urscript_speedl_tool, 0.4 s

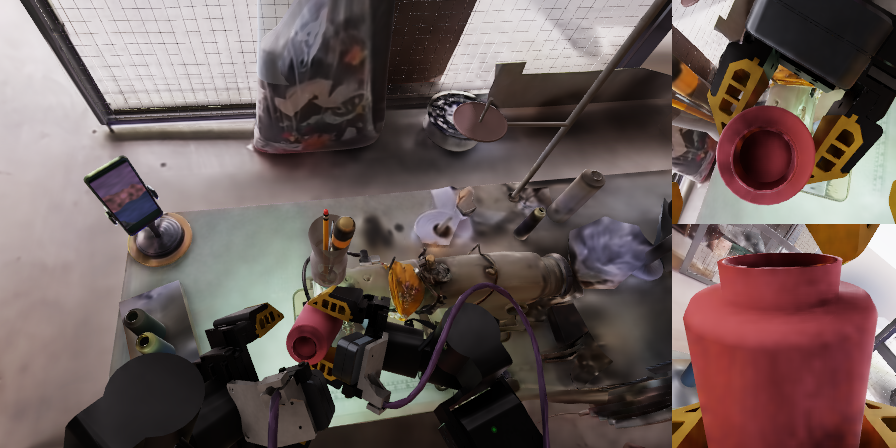R -3 479 137, -96 8 25, 15 -60 79, 53. L -27 433 85, 61 55 57, 37 45 -82, 89. Camera 852, 5 86 52, 100 -5 0

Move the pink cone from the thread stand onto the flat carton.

speedl(in_tool([0.000, 0.000, 0.000, 0.00, 0.00, 0.00]), a=5) # right
rq_move(146) # right
speedl(in_tool([0.000, -0.001, 0.057, 0.00, 0.01, 0.00]), a=5) # left
rq_move(14) # left
